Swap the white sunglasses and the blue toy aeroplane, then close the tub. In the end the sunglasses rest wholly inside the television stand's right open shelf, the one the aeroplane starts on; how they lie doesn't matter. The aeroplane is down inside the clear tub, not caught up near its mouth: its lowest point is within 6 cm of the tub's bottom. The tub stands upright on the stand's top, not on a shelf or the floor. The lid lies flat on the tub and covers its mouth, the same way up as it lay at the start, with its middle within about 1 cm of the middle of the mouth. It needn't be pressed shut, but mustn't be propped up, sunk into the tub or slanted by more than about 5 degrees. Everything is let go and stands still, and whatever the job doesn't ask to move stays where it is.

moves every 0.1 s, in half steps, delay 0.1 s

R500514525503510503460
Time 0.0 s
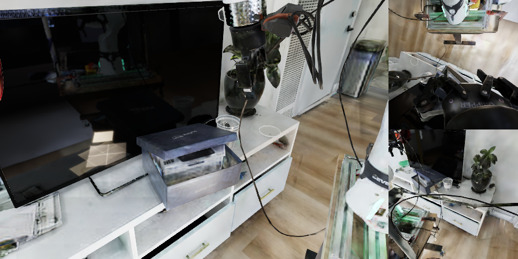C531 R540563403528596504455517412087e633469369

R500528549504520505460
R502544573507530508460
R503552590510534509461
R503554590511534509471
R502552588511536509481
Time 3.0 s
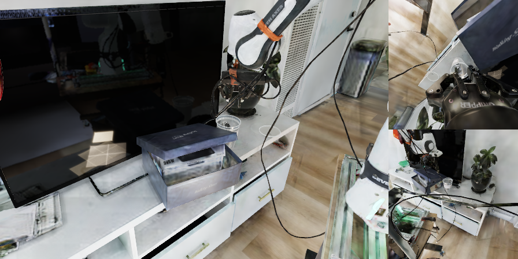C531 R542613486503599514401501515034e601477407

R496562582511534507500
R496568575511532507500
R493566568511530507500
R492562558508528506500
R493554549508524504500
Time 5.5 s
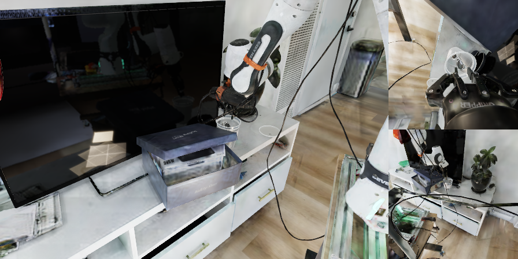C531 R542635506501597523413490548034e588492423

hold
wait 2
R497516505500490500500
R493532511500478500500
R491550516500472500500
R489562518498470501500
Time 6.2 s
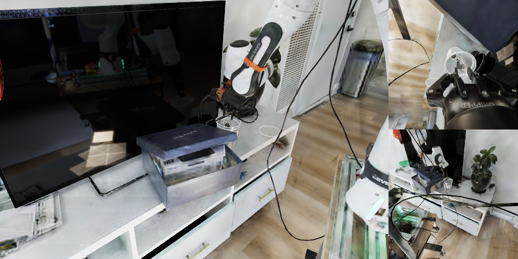C531 R541637506500597524410490543034e587494424

R492564520498478501500
R491560518498484501500
R492554515498490501500
R491546511498492501500
R491532511498494501500
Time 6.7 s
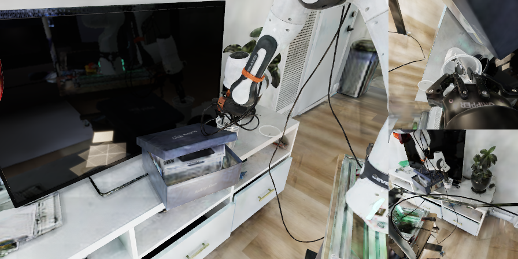C531 R541648508499597523407490537034e584501429

R499526509497494497500
R504520507496494493500
R506514504496494493500
R513512500494494489500
R518510498493496485500
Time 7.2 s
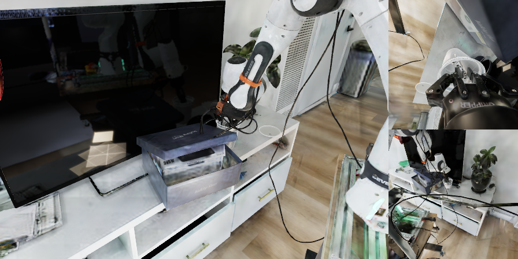C531 R540652509500597523407491536034e583505431

R516508499493496485500
R519512500493496485500
R519518500494496487500
R518520498494496489500
R518520498493496492500
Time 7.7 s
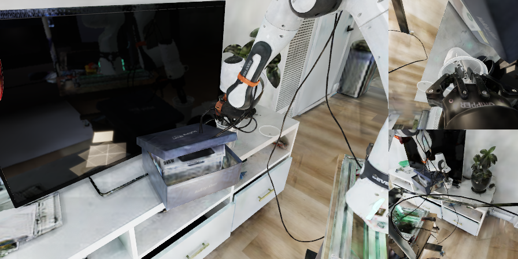C531 R542652510505598521407496536034e582506431

R514514497496496493500
R508506499496494495500
R508502497496494495500
R508502497496494495500
R506500498496496495500
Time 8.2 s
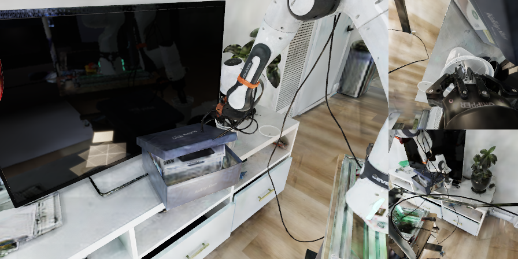C531 R543654510506598521406498535034e581507432

hold
hold
hold
hold
hold
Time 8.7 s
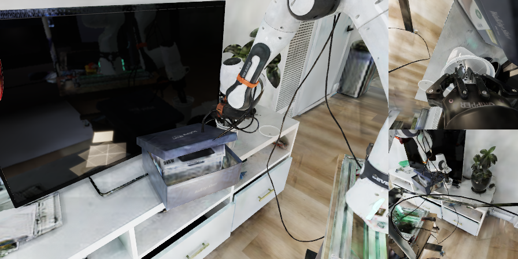C531 R543654510508598520406501534034e581507432

R497502499499502503465
R497502499499502503465
R497502497499502503468
R497500499499502503478
R499502496499502503484
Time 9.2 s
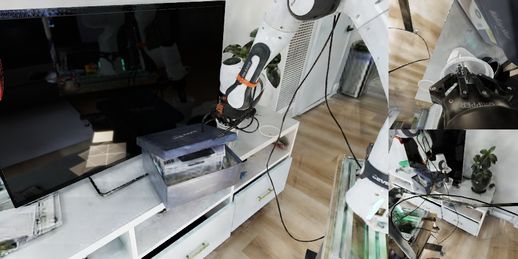C531 R543653510508598520406500534013e581507432

R500506494498500501487
R501508491498500501488
R501508491498500501489
R501508491498502501489
R501508491
R501508491
R501508491
R501508491
R501508491
R501508491
R501508491
R501508491
R501508491
R501508491
R501508491
R501508491
R503500491499500490490
R504494488499500479490
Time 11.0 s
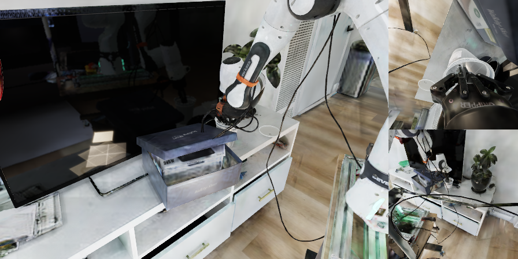C531 R543653511508598520406501534010e580506430

R503474484506500466490
R501454483516498459491
R498418488522502465495
R499388492525506473495
R505356496518516485495
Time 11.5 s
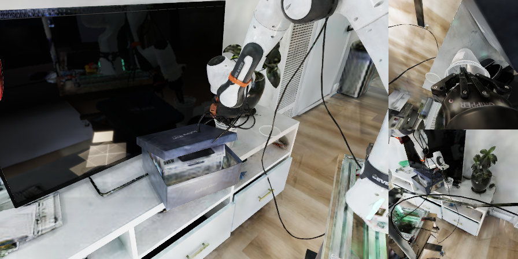C531 R542647507527593524407519533005e575504423

R515332499511522494495
R519318500507528502495
R520316497504530505495
R533338485499538511495
R542366473495544516495
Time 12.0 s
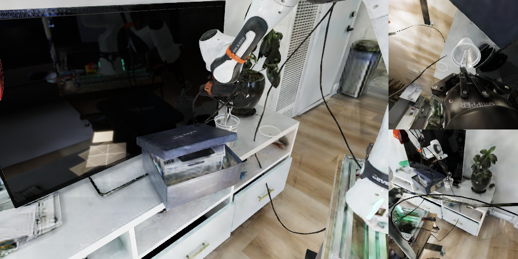C531 R543617509533591524413520546005e580492415

R561418467493548523495
R576460464492550526495
R592494459491552528495
R597508455491552528495
R593512456493552530495
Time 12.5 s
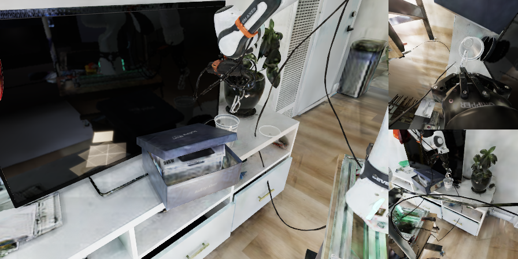C531 R554609505526596508427514567005e590484412

R587510458494552532495
R585508457494552532495
R583506459494554532495
R583504459496552531495
R584504461496552531495
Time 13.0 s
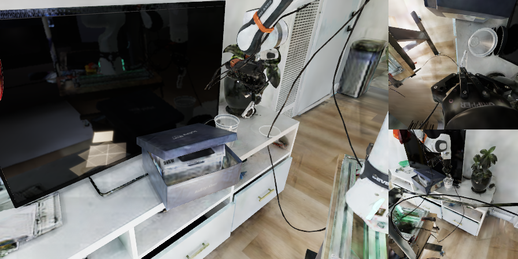C531 R570613500510599495450510586005e599480412

R582508462496550531495
R582512462496550531495
R580520462497550528495
R578526463496550527495
R575536464496550527495
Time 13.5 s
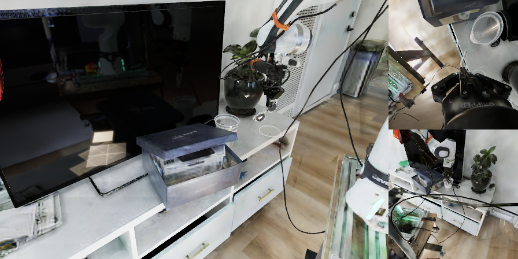C531 R584618495491599488477510597005e606478412

R573542465498550524495
R569554468499550522495
R568566471498550518495
R552556478499538511495
R545566483498536507495
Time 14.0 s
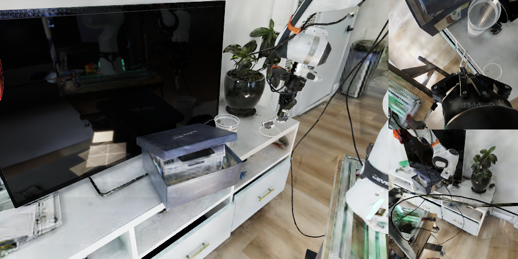C531 R594627490472595489505513599005e609479416

R539576485497536505495
R535578486497536505495
R541588484497534503495
R541594484496534501495
R540600487497536499495
